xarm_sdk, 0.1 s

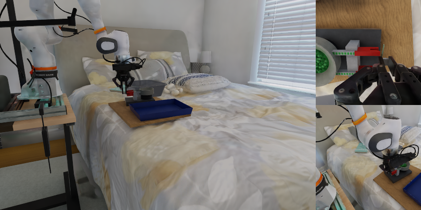R 417 -99 107, 3 4 -100, -99 15 -2, 16. Camera 164 -1309 344, 35 90 -25, 93 -36 0
arm.set_servo_cartesian([417.1, -98.9, 106.9, -178.6, 2.7, -98.6])
arm.set_gripper_position(154)

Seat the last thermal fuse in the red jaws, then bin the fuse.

arm.set_servo_cartesian([427.5, -99.8, 105.8, -178.6, 2.9, -98.7])
arm.set_gripper_position(1)
